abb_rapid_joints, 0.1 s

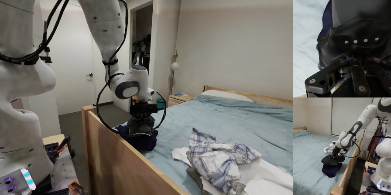R joints -59 19 54 -148 -1 175 -63, 514 6 264, 29 22 -93, -81 58 -12, 8. Camera 82 -503 594, 64 72 -26, 75 -65 6
MoveAbsJ [-59.5,18.9,53.6,-148.3,-1.2,175.0,-63.0], vmax, fine, tool0;
g_MoveTo 8.3;

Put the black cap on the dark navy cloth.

MoveAbsJ [-55.9,20.1,50.3,-147.0,-2.2,177.7,-63.6], vmax, fine, tool0;
g_MoveTo 0.4;
